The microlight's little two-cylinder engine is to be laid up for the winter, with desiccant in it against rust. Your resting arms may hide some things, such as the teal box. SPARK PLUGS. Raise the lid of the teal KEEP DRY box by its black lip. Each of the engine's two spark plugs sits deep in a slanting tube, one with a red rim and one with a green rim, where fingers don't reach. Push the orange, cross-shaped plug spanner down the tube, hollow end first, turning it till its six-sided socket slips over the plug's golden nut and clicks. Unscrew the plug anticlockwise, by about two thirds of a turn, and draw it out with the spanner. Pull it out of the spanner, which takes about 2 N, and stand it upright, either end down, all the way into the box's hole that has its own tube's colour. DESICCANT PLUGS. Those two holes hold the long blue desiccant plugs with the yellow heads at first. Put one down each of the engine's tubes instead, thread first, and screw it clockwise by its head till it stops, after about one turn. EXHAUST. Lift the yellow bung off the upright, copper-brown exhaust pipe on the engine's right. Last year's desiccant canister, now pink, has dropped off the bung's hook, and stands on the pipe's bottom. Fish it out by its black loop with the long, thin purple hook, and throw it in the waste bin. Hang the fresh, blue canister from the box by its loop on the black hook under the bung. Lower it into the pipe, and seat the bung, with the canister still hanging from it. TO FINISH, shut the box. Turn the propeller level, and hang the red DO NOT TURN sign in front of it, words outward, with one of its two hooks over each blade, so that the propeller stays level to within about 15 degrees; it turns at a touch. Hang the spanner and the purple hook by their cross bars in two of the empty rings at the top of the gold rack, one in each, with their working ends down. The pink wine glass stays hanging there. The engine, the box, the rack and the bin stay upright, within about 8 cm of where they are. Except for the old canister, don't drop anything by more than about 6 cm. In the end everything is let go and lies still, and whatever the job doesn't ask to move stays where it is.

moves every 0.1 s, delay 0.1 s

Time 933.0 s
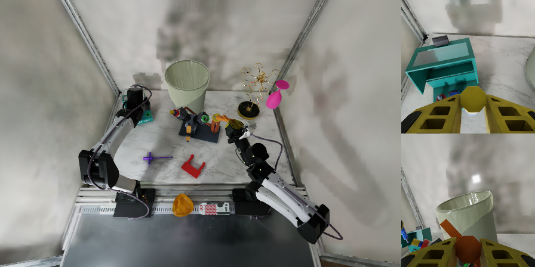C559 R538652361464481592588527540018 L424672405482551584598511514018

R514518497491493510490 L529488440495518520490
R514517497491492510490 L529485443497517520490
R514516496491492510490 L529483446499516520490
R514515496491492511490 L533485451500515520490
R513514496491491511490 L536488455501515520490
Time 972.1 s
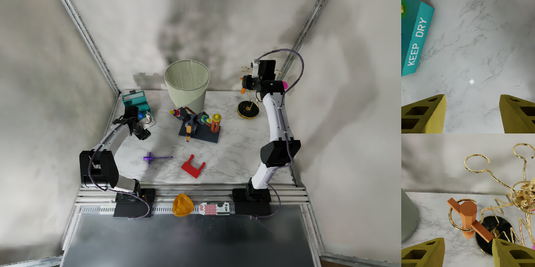C559 R567650418496559581600500505039 L423712375507592539562526426045

R501492467 L511512437480539499500
R501490467 L511511435480539497500
R501491476 L511510433481539495500
R501494483 L511509433481539493500
R500498489 L510509439483531492500
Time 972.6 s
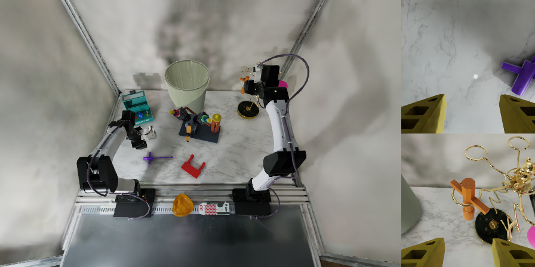C559 R568647410496558581600500505039 L425714361516596521528516406045

R500501491 L508508446484523492500
R500500492 L508505459487515493500
R500499492 L507502469490509493500
R500498492 L507501475491506494500
R500499492 L507500477491504494500
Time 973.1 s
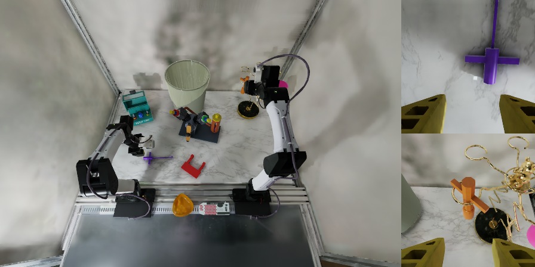C559 R568648410496558581600500505039 L425716351521597510508509401045

R500499494 L507500478491503494500
R500500497 L507500478491502494500
L506501480491501495500
L505501484493501496500
L503501488494500498500
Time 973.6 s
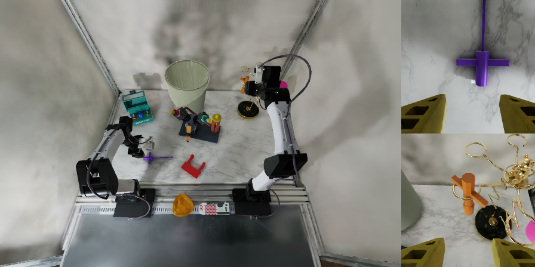C559 R568647408496559581600500505039 L426716348525597505505504400045

L501501492496500499500
L500501496
hold
hold
hold
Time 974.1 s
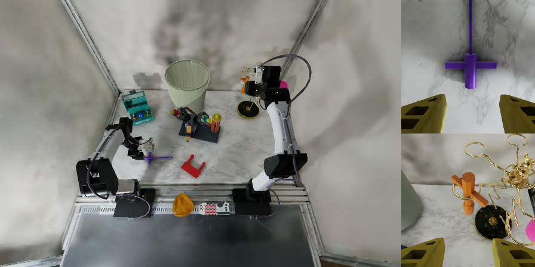C559 R568647408496559580600500505039 L427716345526596502505501400045

hold
L497510501
L495520501
L493528502
L492530508503501501500
L492528513505502501500
L493526516507502501500
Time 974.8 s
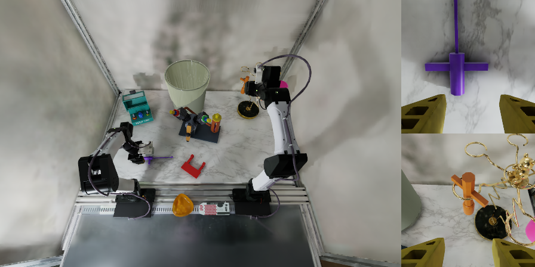C559 R568647408496559580600500505039 L426724342527596497506495400045

L494521516507502501500
L497518515507501502500
L498514515506501502500
L499513513505501501500
L499510512505501501500
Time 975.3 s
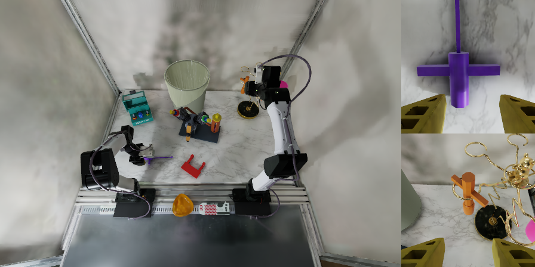C559 R568647408496559580600500505039 L424731343527596498505497400045

L500509511504501501500
L501509510504501501500
L502510510504501501500
L502510509504500501500
L502508509503500501500
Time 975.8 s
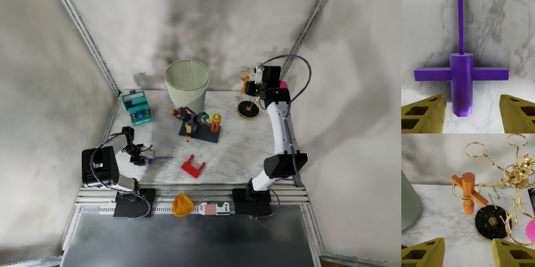C559 R568647408496559580600500505039 L424735343527596499505498400045

L502505510503500501500
L502503510503501501500
L502502509503500501500
L501502508503500501500
L501502508503500501500
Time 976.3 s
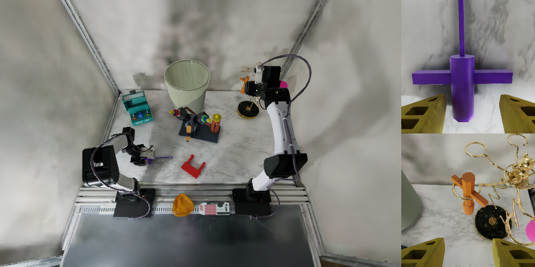C559 R568647408496559580600500505039 L425736344527596500505498400045

L501502507
L500502505
L500501502
hold
hold
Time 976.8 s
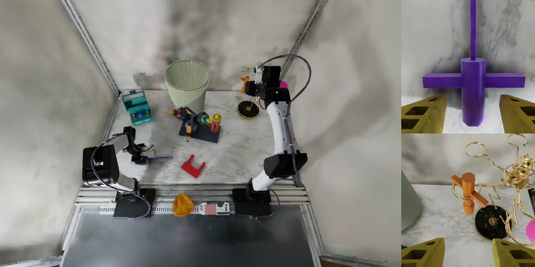C559 R568647408496559580600500505039 L425736346526596502505501400045

hold
hold
L499500499500500500460
L499500499500500500460
L499500500500500500476
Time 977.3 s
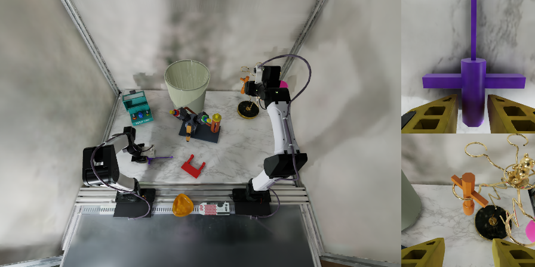C559 R568647408496559580600500505039 L425736346527596502505501400018

L499500500500500500484
L499500500500500500483
L499499500500500500483
R500501493500496495500 L500487498499500500490
R501503487500492490500 L500476495
R501504480499489486500 L500464494497500500490
R501505474499487484500 L500455496
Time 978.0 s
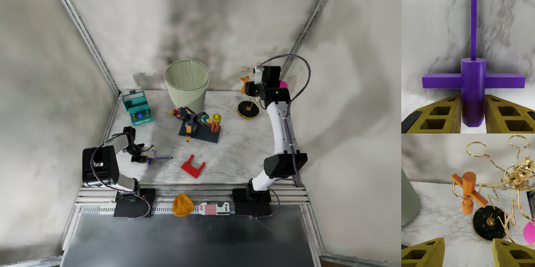C559 R568648407496560580599494509039 L425734345527596501505500400018

R501501470500487484500 L503454500498496500490
R501500467500486484500 L507457498498493500490
R500502467499486485500 L523465497498492500490
R500506468498486485500 L537470498500492500490
R499509468497486485500 L553479496499491499490
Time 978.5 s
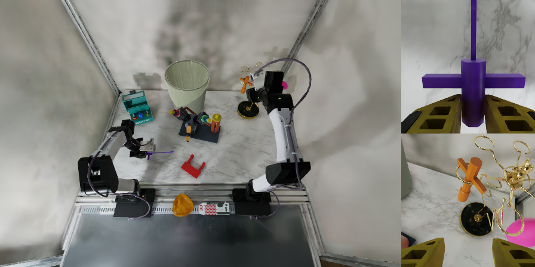C559 R569648399497559580593473524039 L431720346526596504508502400018

R499512467496486485500 L561484497500487499490
R499512466496486486500 L566487499500484499490
R499511465496486486500 L568488505502482499490
R498511465495486486500 L568488510504481498490
R498512465495486486500 L570489513504480498490
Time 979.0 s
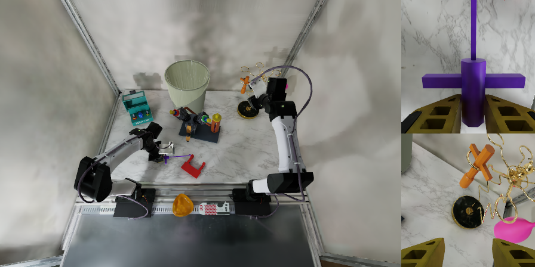C559 R570649392496561580583458536039 L455718339525597499511496401018

R498514466495486486500 L573490514505481497490
R498516465495486486500 L575489514505482497490
R498515466495486486500 L576489514505482496490
R498514466495486486500 L576488514505483496490
R498514466495486486500 L576489512505484496490
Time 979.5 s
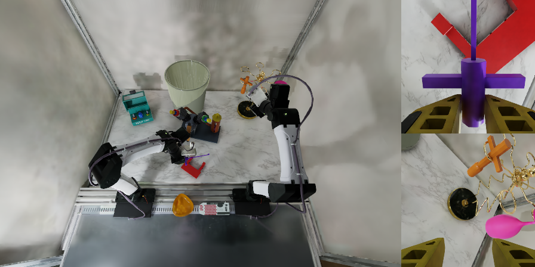C559 R571650383496562578566442549039 L484719337522598501524496403018

R498516465494486486500 L576489510505485496490
R499517465494486485500 L576490509505485497490
R499517466494486486500 L576491507504486497490
R499516466494488487500 L576491507504486497490
R498516467494489488500 L575491505504487497490
